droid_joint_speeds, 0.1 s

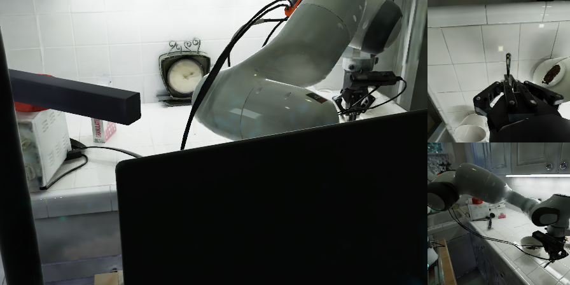R joints -52 56 21 -69 -21 121 -25, 596 -463 58, -2 0 -100, 4 100 0, 6. Camera -701 209 648, 89 -17 -43, -19 -98 0

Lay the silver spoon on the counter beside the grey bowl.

[0.01, 0.07, -0.02, 0.02, -0.02, 0.05, -0.04, 1.00]
